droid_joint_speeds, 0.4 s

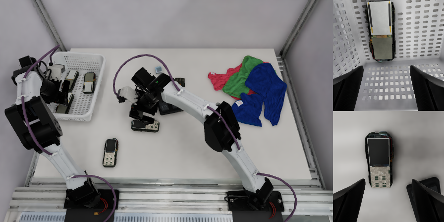R joints 49 137 127 -57 -14 -33, 330 114 78, 5 45 -89, 100 -9 1, 74. L joints 28 114 94 -52 11 36, 383 497 91, 36 -3 -93, -16 -99 -3, 74. Camera -171 11 964, 50 2 -86, 1 -100 -1

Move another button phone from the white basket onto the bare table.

[0.00, 0.01, 0.01, -0.01, -0.01, 0.01, 0.12, 0.00, -0.01, -0.05, 0.05, 0.00, -0.01, 0.12]
